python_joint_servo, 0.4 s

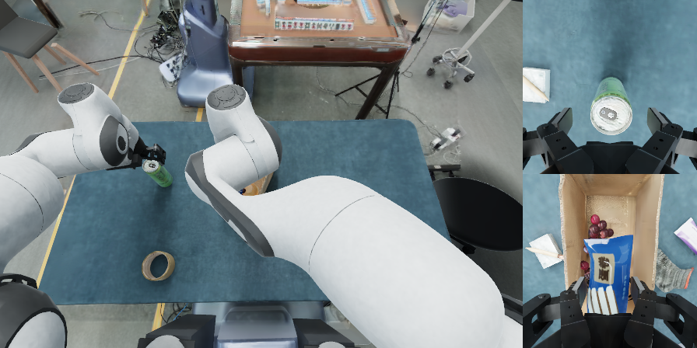R joints 9 15 21 -111 -6 125 9, 532 42 215, 1 0 -100, -35 -94 0, 50. L joints -3 15 14 -119 -5 132 139, 571 354 167, 0 -1 -100, -17 99 0, 85. Camera 243 -27 862, 40 1 -91, 3 -100 0
right.servo_j([0.163, 0.258, 0.363, -1.941, -0.110, 2.185, 0.152])
right.gripper.move(0.050)
left.servo_j([-0.054, 0.254, 0.248, -2.074, -0.091, 2.311, 2.432])
left.gripper.move(0.085)

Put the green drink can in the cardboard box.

right.servo_j([0.149, 0.254, 0.380, -1.941, -0.113, 2.172, 0.158])
left.servo_j([-0.049, 0.270, 0.248, -2.045, -0.100, 2.299, 2.450])
